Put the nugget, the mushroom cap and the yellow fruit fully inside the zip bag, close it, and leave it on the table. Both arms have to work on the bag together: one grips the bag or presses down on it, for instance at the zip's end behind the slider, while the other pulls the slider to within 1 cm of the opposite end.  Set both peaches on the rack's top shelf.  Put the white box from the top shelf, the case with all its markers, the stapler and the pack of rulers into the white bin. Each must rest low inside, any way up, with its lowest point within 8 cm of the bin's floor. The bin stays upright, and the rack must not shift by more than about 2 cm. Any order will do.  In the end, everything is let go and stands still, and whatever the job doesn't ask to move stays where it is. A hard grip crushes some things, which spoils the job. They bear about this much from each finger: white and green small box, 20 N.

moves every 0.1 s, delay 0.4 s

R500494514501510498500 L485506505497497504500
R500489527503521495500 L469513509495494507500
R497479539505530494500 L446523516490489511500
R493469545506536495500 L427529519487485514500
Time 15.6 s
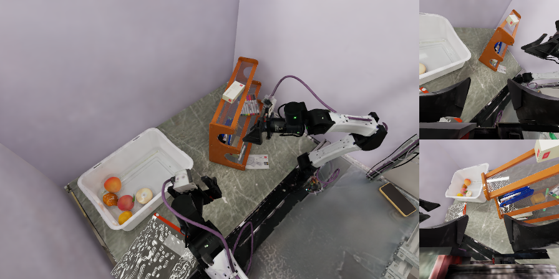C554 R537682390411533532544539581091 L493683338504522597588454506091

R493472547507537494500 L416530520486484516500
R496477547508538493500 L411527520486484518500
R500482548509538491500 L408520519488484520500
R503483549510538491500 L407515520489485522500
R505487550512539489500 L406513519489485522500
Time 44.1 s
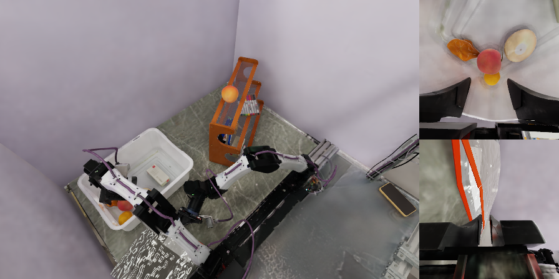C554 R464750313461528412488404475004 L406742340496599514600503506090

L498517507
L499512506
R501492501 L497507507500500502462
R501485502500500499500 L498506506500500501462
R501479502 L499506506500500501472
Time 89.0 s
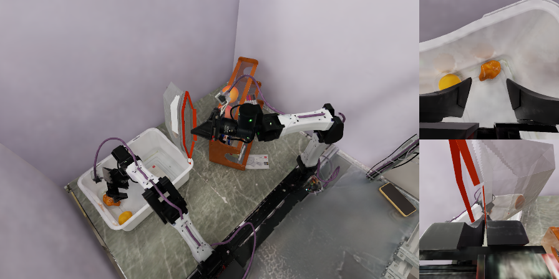C554 R485657375404502529527551582001 L390741350426558466459500591085

hold
hold
hold
hold
hold
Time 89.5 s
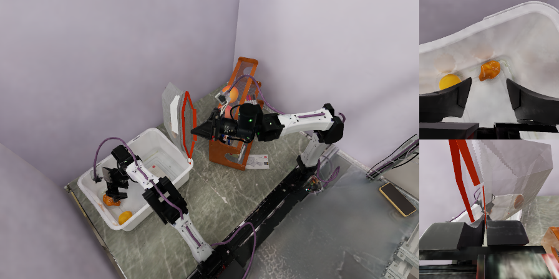C554 R485657375404502529527551582001 L390740350425558466459500591085

hold
hold
hold
hold
hold
hold
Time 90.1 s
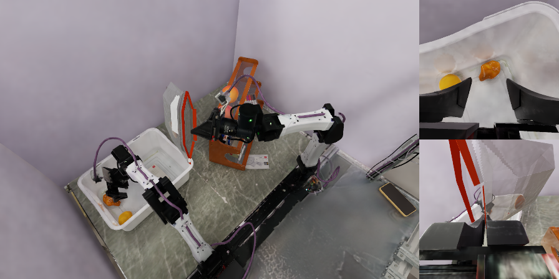C554 R485657375404502529527551582001 L390740350425558466459500591085

hold
hold
hold
hold
hold
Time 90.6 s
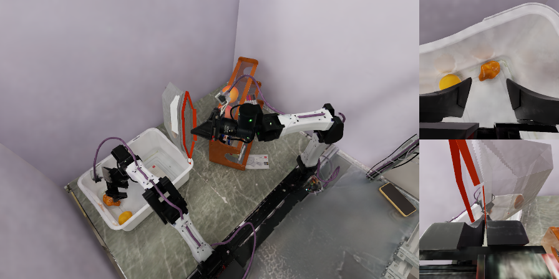C554 R485657375404502529527551582001 L390740350425557467459500591085

hold
hold
hold
hold
hold
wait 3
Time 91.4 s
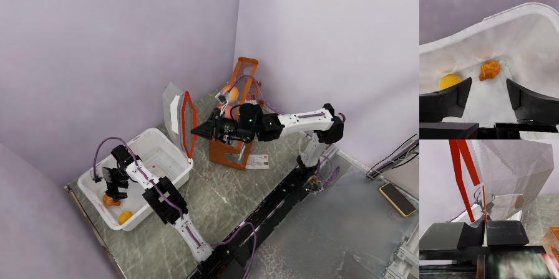C554 R485657375404502529527551582001 L390740350425557467459500591085

L491509500500500504500
L483518501500500508500
L480530498498500509500
L481541492495499508500
L483543487494498505500
L484545484494497503500
L487543483493497501500
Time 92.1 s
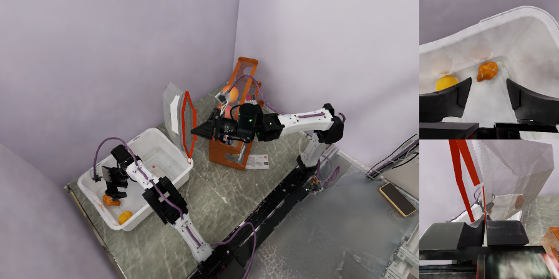C554 R485657375404502529527551582001 L388742352422555470461495592085

L490540483493497500500
L493533485494497500500
L497528486494497499500
L499525486494497499460
L499524486494497499460
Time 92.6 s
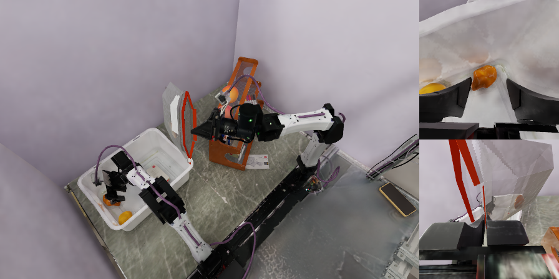C554 R485657375404502529527551582001 L384749351420552469461495592085

L499524486494497499463
L500525486494497499490
L509514486493497497494
L518503487492498495500
L524489490492499493500
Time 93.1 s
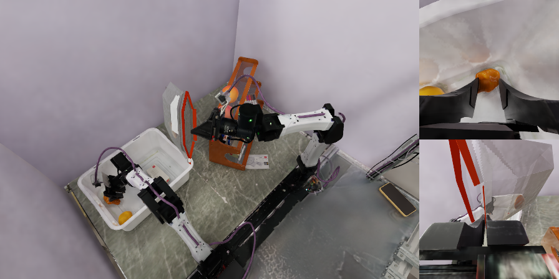C554 R485657375404502529527551582001 L383750351420551469461494592044

L527475493493499493500
L526461497494500494500
L521447502498501496500
L513442508
L507439512505501504500
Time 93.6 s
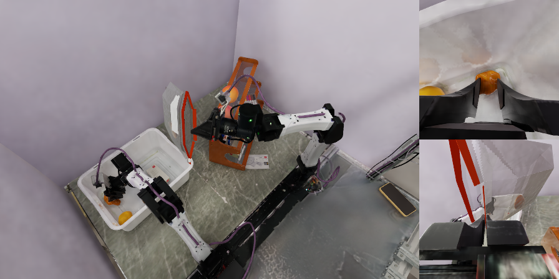C554 R485657375404502529527551582001 L384751348421549464458498591039

L505447512507501505500
L505459509506501505500
L505467508505501504500
L505470509505501504500
L504470509505501504500
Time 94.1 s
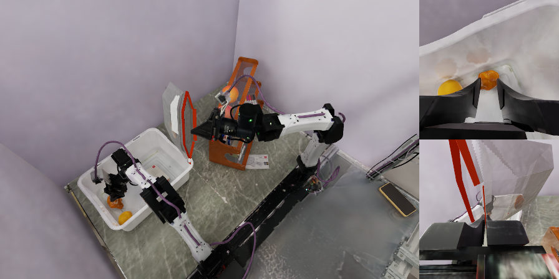C554 R485657375404503529527551582001 L387742348424552461458506591038

L504470510506501505500
L503471510506501505500
L501476508505500504500
L499487504503500503500
hold
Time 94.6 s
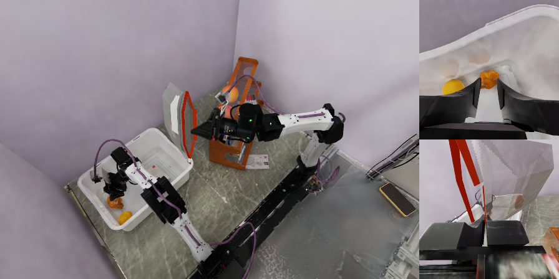C554 R485657375404503529527551582001 L389740348424552462459506591038

L500510497
L500511497
L500511497
L500510497
L500509498
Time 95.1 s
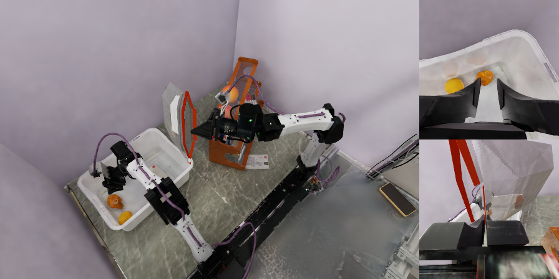C554 R485657375404503529527551582001 L389731351421550465459498591038

L499506499
L499504500
L499504500
L500504500
L500504500
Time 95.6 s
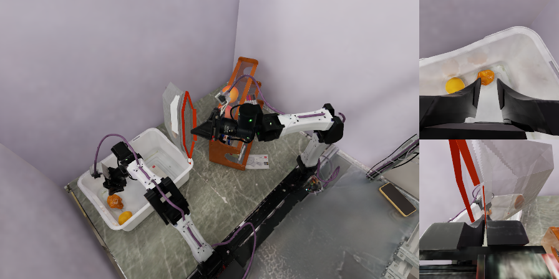C554 R485657375404503529527551582001 L389733350421550465459500591038

L500503500
L500503500
L500503500
L500503500
L500502500
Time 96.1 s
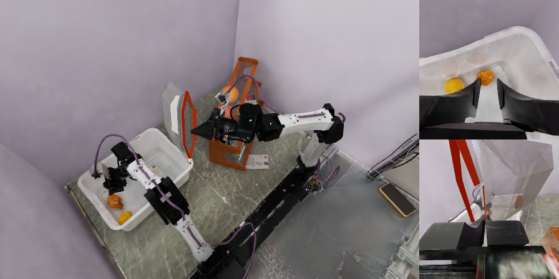C554 R485657375404503529527551582001 L389733350421550465459499591038

hold
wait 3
L501503502501500500516
L502507503501499500516
L503511503501499500529
L504515503501499500518
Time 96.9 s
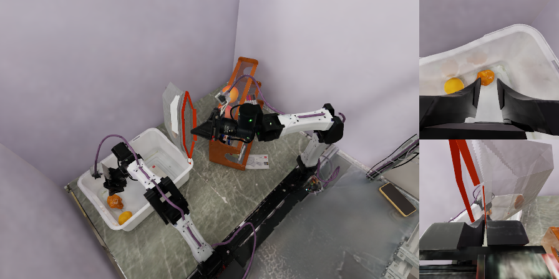C554 R485657375404503529527551582001 L389734350421550465459500591038

L506516503501499500528
L507517503501500500516
L506512504501500501511
L504508504
L501502504
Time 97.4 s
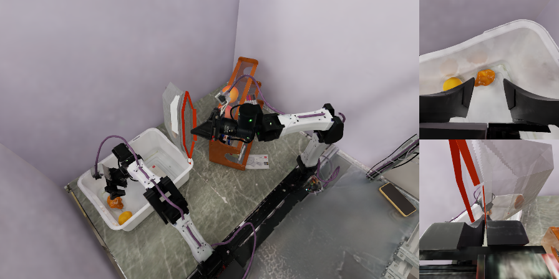C554 R485657375404503529527551582001 L389737350422551464459502591075

L501501503502499502500
L501501503
L502502502
L501502502
L501502500
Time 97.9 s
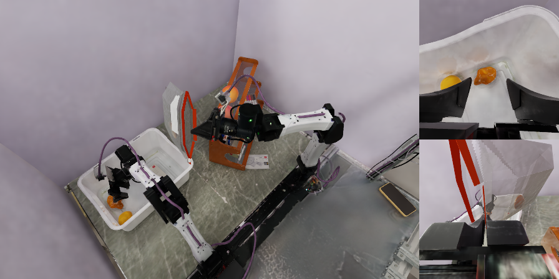C554 R485657375404503529527551582001 L391740350422551464459502591086

hold
hold
hold
hold
L500500500500504505500
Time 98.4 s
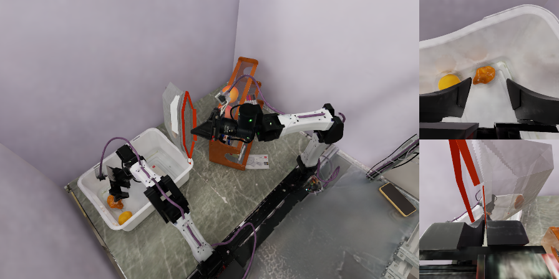C554 R485657375404503529527551582001 L391740351421550464458500591086

L499501499500508511500
L500509495499510511500
L494500497502509511500
L482489504506506511500
L476489505507504510500
L476492503506502507500
L478500498504501504500
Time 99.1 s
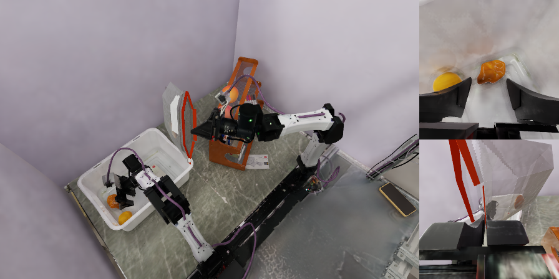C554 R485657375404503529527551582001 L395754346419547465465508593086

L482507495
L486514495500501499500
L490511498
L493506499
L493501501501502499460
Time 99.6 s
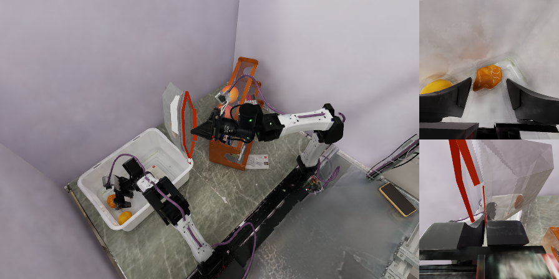C554 R485657375404503529527551582001 L389753346415541469465500594086

L494500501501502499460
L494501501502502499462
L494501500501502498472
L503492501500502497472
L512483502499501497472
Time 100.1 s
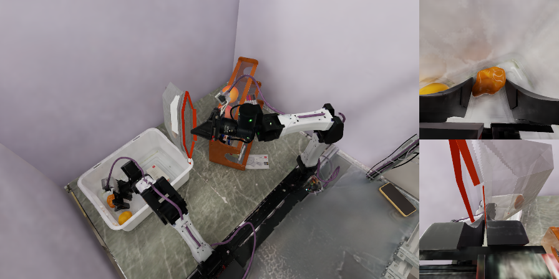C554 R485657375404503529527551582001 L388756345415541468465501594067

L517469504499502496490
L521455504499502496490
L517441507
L512430510503502501490
L504433511505501504490
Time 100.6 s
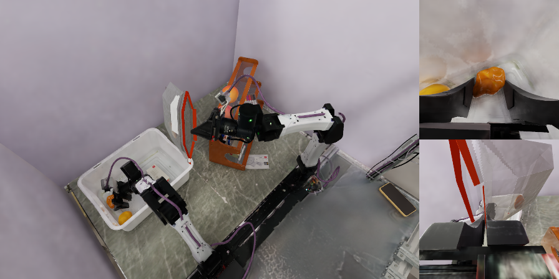C554 R485657375404503529527551582001 L390756344416543467465505594067

L502443508506500504490
L502460505504500503490
L502472503503500502490
L502476503503500502490
L501475504503500503490
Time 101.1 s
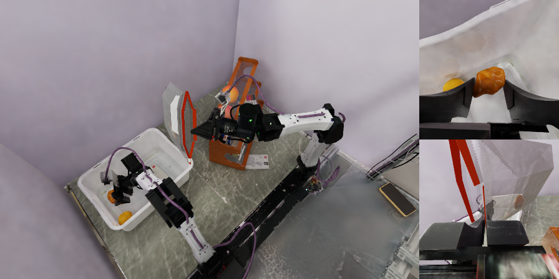C554 R485657375404503529527551582001 L393741347416544469467504594067

L501475505504500503490
L500474505504500504490
L500475505504500504490
L499479504503500504490
L499488501
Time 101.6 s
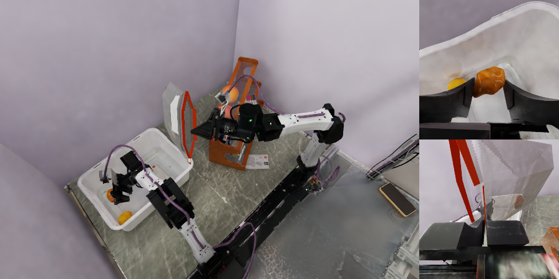C554 R485657375404503529527551582001 L394740346417545468466505594066

hold
L500506498
L500508499
L501507499
L500507499
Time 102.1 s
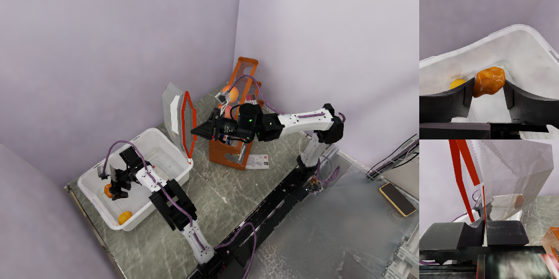C554 R485657375404503529527551582001 L393732348414542470466499594066

L500507499
L501507499
L501507499
L500507499
L500507499
L501507499
L501507499
L500506499
L500504500
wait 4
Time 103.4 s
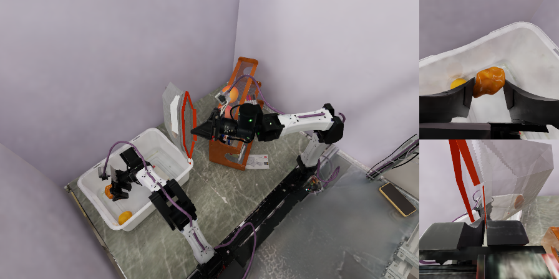C554 R485657375404503529527551582001 L394734347415543469466501594066

hold
L512491499504504495490
L524484499508507491490
L543466495514511487490
L556444494521513485490
L566429492525514485490
L573429491525513485490
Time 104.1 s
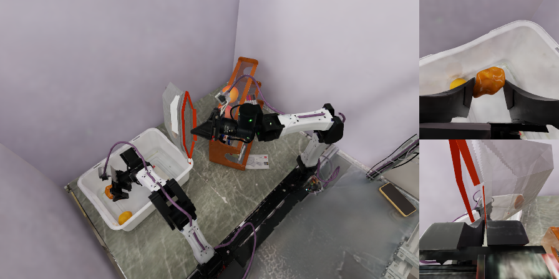C554 R485657375404503529527551582001 L395736347416545470467502595066

L578442489522513484490
L581455487518512482490
L581460487516512482490
L580458487516511484490
L579451489518511486490
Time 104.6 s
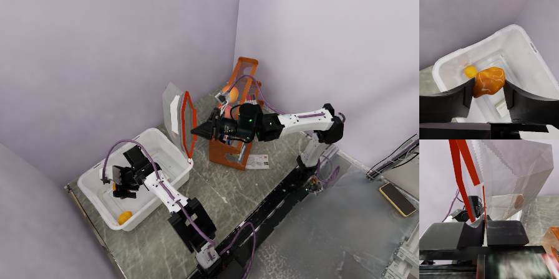C554 R485657375404503529527551582001 L414709342418557494479480596066

L578442492521511489490
L578439492523512489490
L578440491523514489490
L578443490524516488490
L579445490525517487490
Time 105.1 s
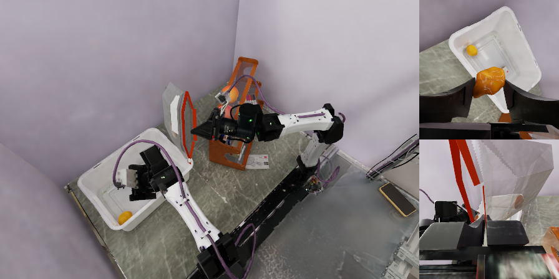C554 R485657375404503529527551582001 L440691338426566516488464592066

L578447494526519485490
L576447497526520484490
L566452506524520483490
L558458513521519482490
L547465526518517482490
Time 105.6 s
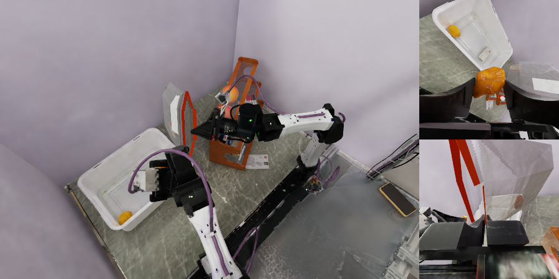C554 R485657375404503529527551582001 L466668336436560548501438578066

L542467535516516482490
L534473546513514483490
L529475554511513484490
L518481552511510488490
L511484546511508492490
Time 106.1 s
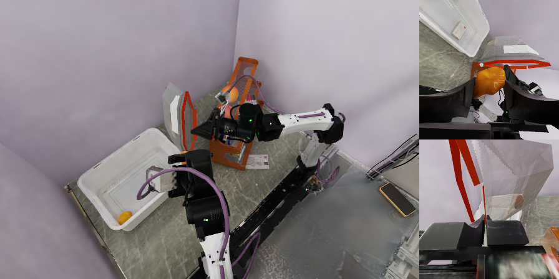C554 R485657375404503529527551582001 L485652340457552574504419559066

L502490534510505496490
L495492527509503498490
L487498525507501500490
L481502526506499501490
L480503524505498502490
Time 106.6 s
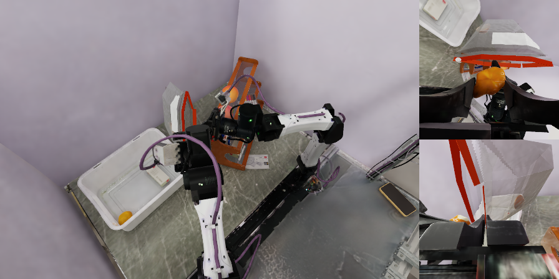C554 R485657375404503529527551582001 L488652359468554578499417556066

L480501523505498503490
L482499520505498503490
L483500517504498503490
L488497511503499502490
L493494507503500502490
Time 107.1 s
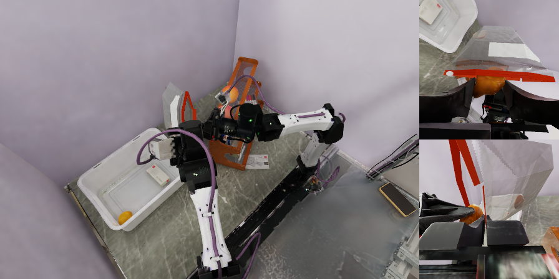C554 R485657375404503529527551582001 L481656367464553577497417555066

L497493504503501501490
L499492503503501501490
L500492502503502501490
L500492502503502501490
L500492502503502500490
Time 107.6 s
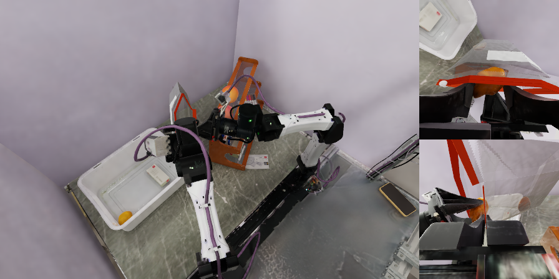C554 R485657375405503530527550582001 L477659371460552576496417555066

L501493501503502500490
L502494501502502500490
L503495501
L503496500
L502497500
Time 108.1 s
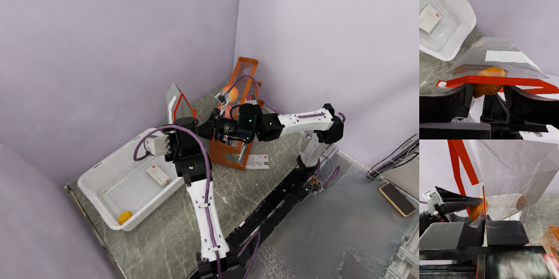C554 R485657375405503530527550582001 L476658371460551576497416554066

L501497500
L501498500
hold
hold
hold
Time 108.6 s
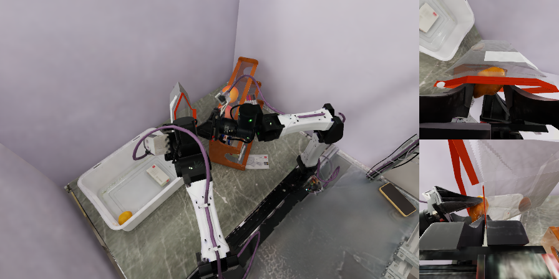C554 R485657375404503530527551582001 L477657372461550578498415553066

hold
hold
hold
hold
hold
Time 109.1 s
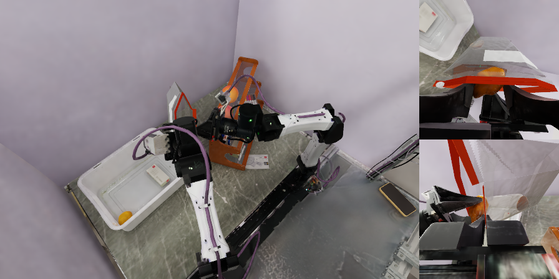C554 R485657375404502530527551582001 L477657372461549578498415553066

hold
hold
hold
hold
hold
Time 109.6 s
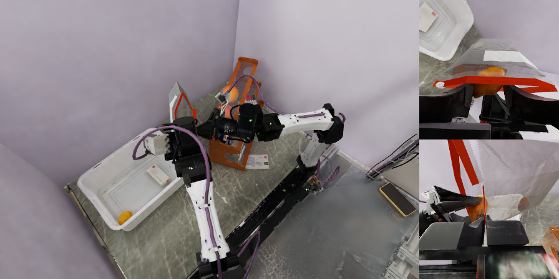C554 R485657375404502530527551582001 L477657372461549578498415553066

hold
hold
hold
hold
hold
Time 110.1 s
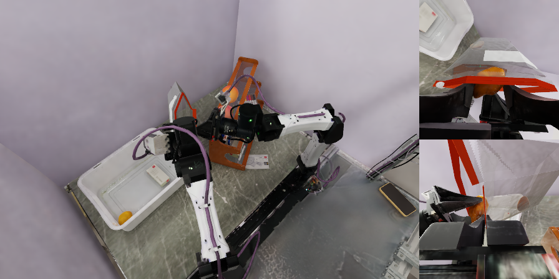C554 R485657375404502530527551582001 L477657372461549578498415553066

hold
hold
hold
hold
hold
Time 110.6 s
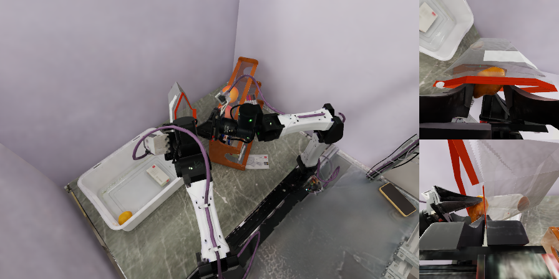C554 R485657375404502530527551582001 L477657372461549578498415553066

hold
hold
hold
hold
hold
hold
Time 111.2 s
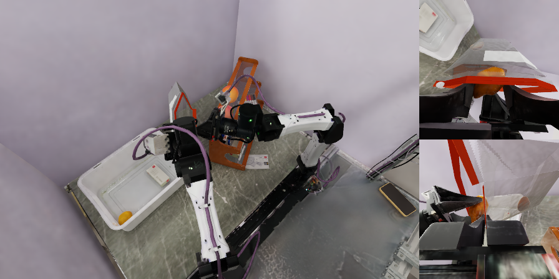C554 R485657375404502530527551582001 L476657371461549578498415553066

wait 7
L500500500500500499519
L500500499500500499519
L500500499500500499518
hold
hold
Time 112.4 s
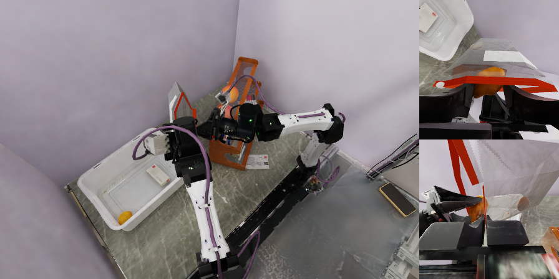C554 R485657375404502530527551582001 L476657371461549578498415553073

hold
hold
hold
hold
hold
